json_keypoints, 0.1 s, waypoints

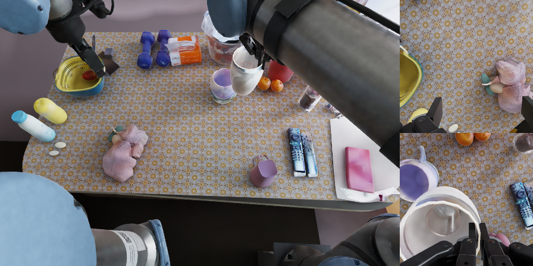R 511 -144 286, -4 -10 -99, -43 -90 11, 6. L 499 317 282, 0 0 -100, -71 -70 0, 87. Camera 79 -8 753, 43 5 -90, 4 -100 -3
{"right": {"points": [516.1, -131.2, 405.6, 516.3, -132.1, 284.9, 505.1, -155.3, 287.8]}, "left": {"points": [499.2, 317.9, 401.5, 461.0, 279.6, 281.7, 537.3, 355.1, 281.3]}}

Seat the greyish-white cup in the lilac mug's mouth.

{"right": {"points": [554.0, -74.9, 400.6, 552.9, -78.3, 280.2, 544.2, -96.2, 282.5]}, "left": {"points": [498.1, 317.9, 401.4, 460.3, 279.3, 281.5, 536.4, 354.9, 281.2]}}
